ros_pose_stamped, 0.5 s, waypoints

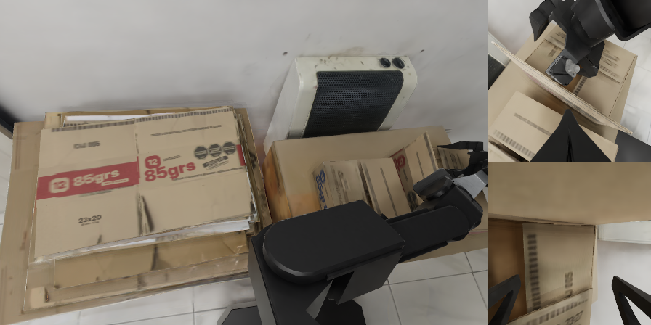R 525 -306 113, 56 22 -80, 82 -6 56, 98. L 435 -192 206, 34 -65 -68, -88 -47 0, 0. Camera 315 322 733, 38 -15 -92, -12 -99 11
right_pose: {position: {x: 0.5246, y: -0.3061, z: 0.1132}, orientation: {x: 0.667, y: 0.674, z: 0.291, w: 0.128}}
right_gripper: {position: 0.0983}
left_pose: {position: {x: 0.4352, y: -0.1917, z: 0.2065}, orientation: {x: 0.786, y: -0.473, z: 0.341, w: 0.205}}
left_gripper: {position: 0.0000}

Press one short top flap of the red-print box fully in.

right_pose: {position: {x: 0.5248, y: -0.3061, z: 0.1131}, orientation: {x: 0.667, y: 0.674, z: 0.290, w: 0.128}}
right_gripper: {position: 0.0998}
left_pose: {position: {x: 0.4100, y: -0.2330, z: 0.1978}, orientation: {x: 0.788, y: -0.483, z: 0.326, w: 0.200}}
